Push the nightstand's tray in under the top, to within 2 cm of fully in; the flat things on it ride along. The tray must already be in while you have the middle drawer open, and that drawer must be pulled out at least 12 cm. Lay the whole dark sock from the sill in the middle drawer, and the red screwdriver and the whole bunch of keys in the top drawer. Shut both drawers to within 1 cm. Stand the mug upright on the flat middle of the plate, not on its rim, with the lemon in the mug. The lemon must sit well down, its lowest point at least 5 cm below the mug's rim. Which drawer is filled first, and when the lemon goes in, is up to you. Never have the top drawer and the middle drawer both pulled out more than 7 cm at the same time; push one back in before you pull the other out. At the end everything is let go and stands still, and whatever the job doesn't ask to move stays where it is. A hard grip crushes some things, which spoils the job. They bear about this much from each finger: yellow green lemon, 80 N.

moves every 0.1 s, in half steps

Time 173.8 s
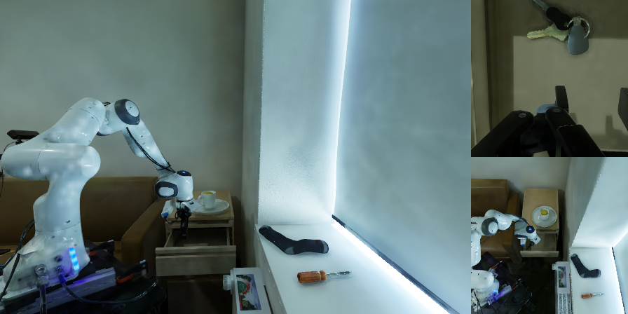C508 R433640543496599515489485598044e373489495

R565364375488500499500
R580388366486500498506
R588400367486496496506
R595406373488494497509
R598406378491492495500
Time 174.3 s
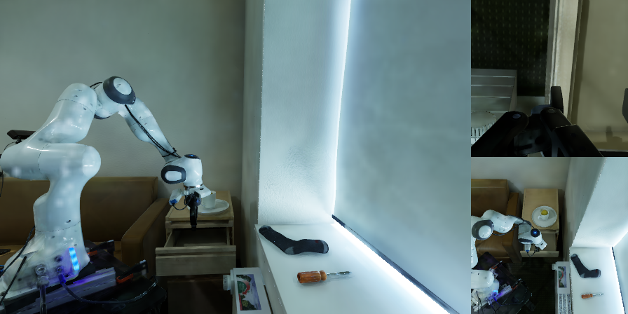C508 R451620519500600508488492599051e376473483

R603410381493494496505
R607414382493494496500
R613422382494494498500
R622430382494494498500
R630438382494494498500
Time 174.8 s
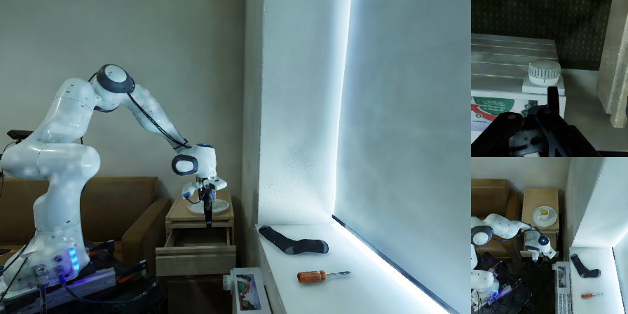C508 R472607494503600505485496599055e383466475

R637444386494496498500
R648452391496496499500
R654456393496496499500
R661464389494496500500
R666474386490496499500
